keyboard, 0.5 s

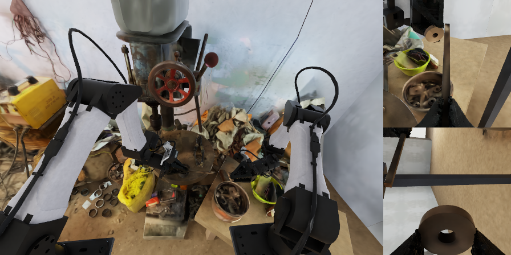R 205 549 330, -92 29 -27, 25 95 17, 38. L 2 519 339, 96 24 -16, -16 -1 -99, 7. Camera 915, 4 65 76, 100 -6 0

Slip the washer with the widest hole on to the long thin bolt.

R> a19 r8 s1 j1 x38 L> x7
